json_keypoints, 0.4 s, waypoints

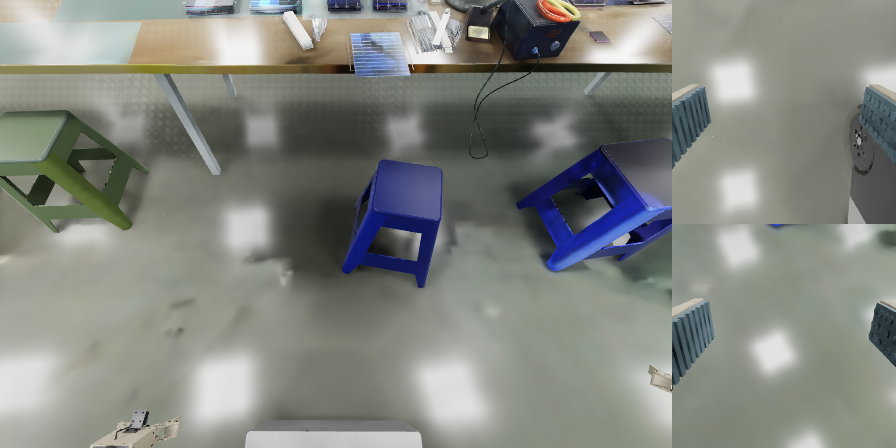R 393 -758 -182, 42 -38 -82, -31 -92 26, 76. L 293 431 -341, 24 0 -97, 1 -100 0, 76. Base. Head 0 62. Camera 382 0 542, 47 0 -88, 0 -100 1
{"right": {"points": [341.9, -713.3, -82.8, 407.5, -714.6, -194.1, 377.9, -802.1, -169.4]}, "left": {"points": [264.1, 430.7, -224.2, 294.0, 382.8, -340.4, 292.7, 478.4, -340.8]}, "base": [0.0, 0.0, 0.000], "head": [0.000, 1.080]}

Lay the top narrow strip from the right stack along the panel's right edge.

{"right": {"points": [390.0, -801.4, 29.2, 473.7, -807.4, -68.9, 443.0, -894.3, -43.3]}}
